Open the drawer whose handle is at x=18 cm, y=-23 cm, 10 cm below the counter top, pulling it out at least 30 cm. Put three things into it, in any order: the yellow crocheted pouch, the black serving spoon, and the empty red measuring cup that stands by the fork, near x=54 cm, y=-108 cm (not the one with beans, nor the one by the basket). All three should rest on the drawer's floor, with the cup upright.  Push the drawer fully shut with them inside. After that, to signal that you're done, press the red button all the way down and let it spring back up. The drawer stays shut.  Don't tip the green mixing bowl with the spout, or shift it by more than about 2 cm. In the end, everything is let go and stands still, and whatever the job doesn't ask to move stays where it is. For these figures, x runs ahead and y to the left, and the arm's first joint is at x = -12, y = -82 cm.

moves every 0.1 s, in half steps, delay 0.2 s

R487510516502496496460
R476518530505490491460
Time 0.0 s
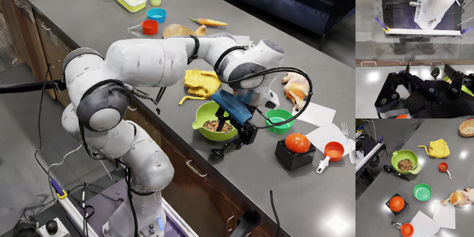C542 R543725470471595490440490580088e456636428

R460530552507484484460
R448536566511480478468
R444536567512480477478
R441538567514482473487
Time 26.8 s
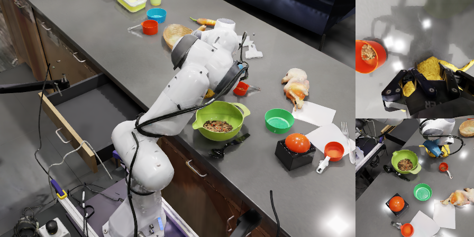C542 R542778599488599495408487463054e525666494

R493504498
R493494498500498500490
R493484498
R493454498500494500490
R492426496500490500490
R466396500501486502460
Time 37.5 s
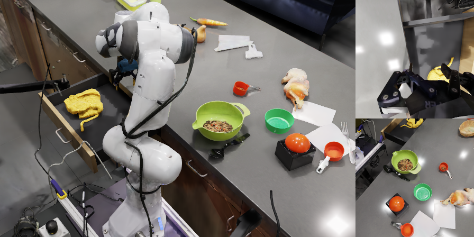C542 R452764587493600495411491456075e488644489

R566470432505526496500
R567470434505524496500
R566470435505522496500
R566470435503522495500
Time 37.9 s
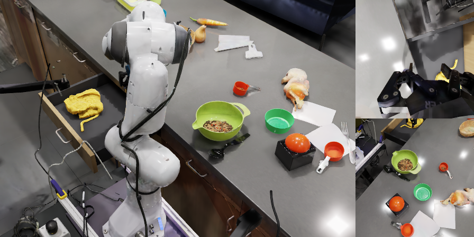C542 R463761578493600496405492470075e484637477

R565470438503522495500
R567470439505522496500
R568470441505522496500
R568472441505522496500
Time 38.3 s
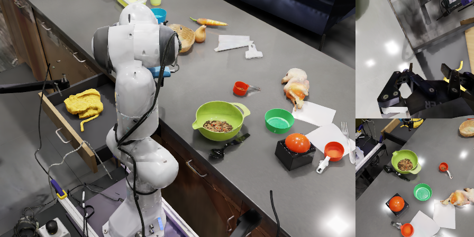C542 R475758568494600497402493483075e475633466

R566472442503522495500
R564472442502520496500
R564472442502520499500
R562472440502520499500
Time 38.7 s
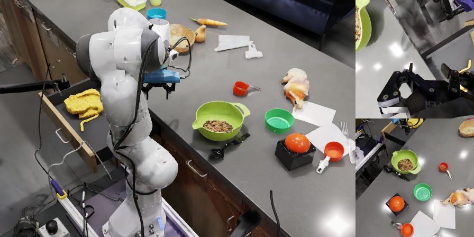C542 R486756560496600500400496494075e468632458

R561472439500522500500
R558474436498524501500
R556476436498526501500
R556478436498526501500
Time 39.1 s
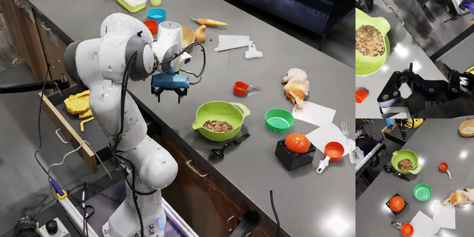C542 R499752551498600503400498510075e462632450

R556480436497530500500
R554482434497532500500
R539486447498528501500
R536488447497524503500
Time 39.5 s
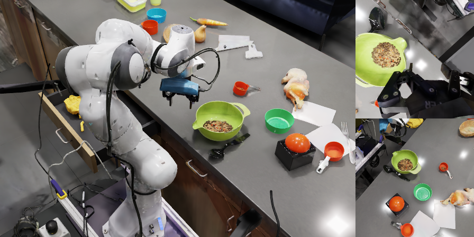C542 R509751542500600504403499523075e457633445

R538490445497522503500
R545492439497520503500
R550496435497520503500
R552498431497518503500
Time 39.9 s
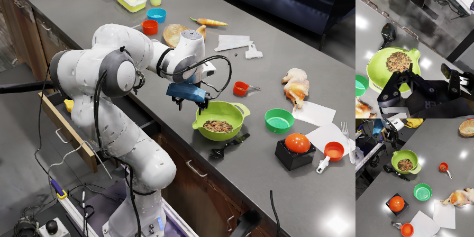C542 R518750533501600505406499535075e454635441

R553500430496516501500
R555504428496516501500
R556506427494516499500
R553508432496514498500
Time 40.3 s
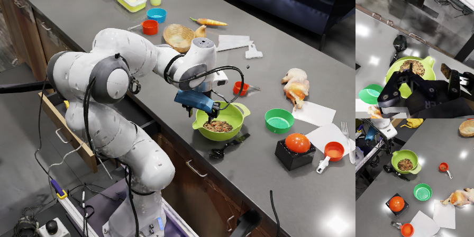C542 R528751521501600506412498547075e451636439

R540506451496510498500
R535506461497508497500
R531506469497506497500
R531506472497506497500
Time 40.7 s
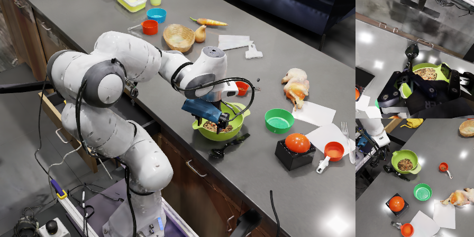C542 R534752511501600505417498555075e449636439

R529504476496504498500
R527502480497504500500
R524502485
R521502488499502498500
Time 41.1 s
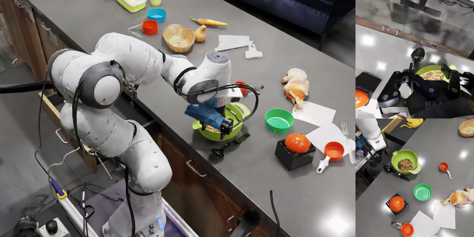C542 R538753506502600505419499559075e449636440

R519502489
R519502489496500498500
R519502489
R518500493
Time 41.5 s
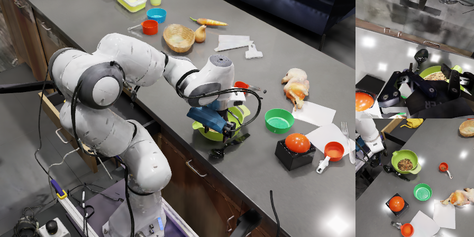C542 R540754504502600506421498562075e449636440

R514498498
R511498501
R511498504
R509498505
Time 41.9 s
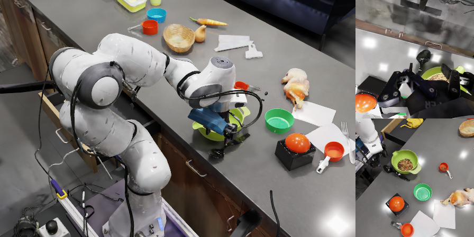C542 R540754503503600505422499562075e449636440

R509498505
R509498505
R508498506
R506498508
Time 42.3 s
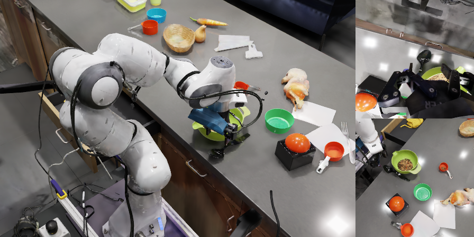C542 R541754502503600505421500561075e449636440

R504500507
R501502504
hold
hold
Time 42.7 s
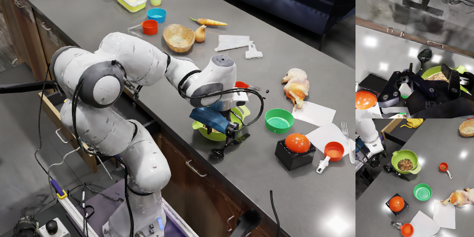C542 R542754503503600504420500561075e450636441

hold
hold
hold
hold
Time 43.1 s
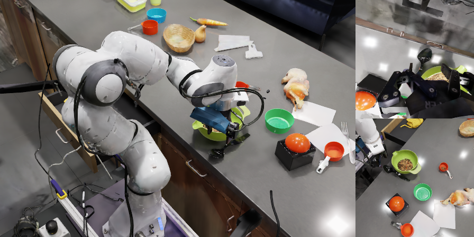C542 R542754503503600504420500561075e451636442

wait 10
R496500498
R496502498
R496502498
hold
hold
hold
hold
hold
hold
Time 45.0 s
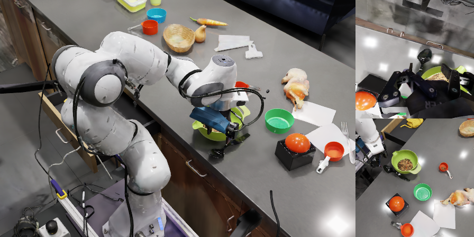C542 R542754503503600504420500561075e450636441

R497522503505502496500
R495544504508502494500
R496570508514502491500
R496588514517500489500
R498594517517498489500
R500572516512498493500
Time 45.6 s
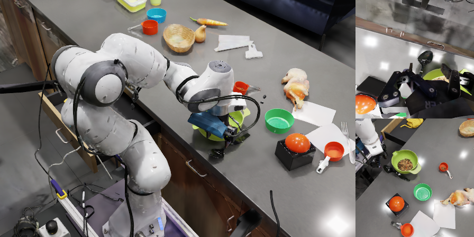C542 R541759502506600506421501562075e451635442

R504562517511498494500
R509554521510498497500
R512550521510498497500
R511550519509498498500
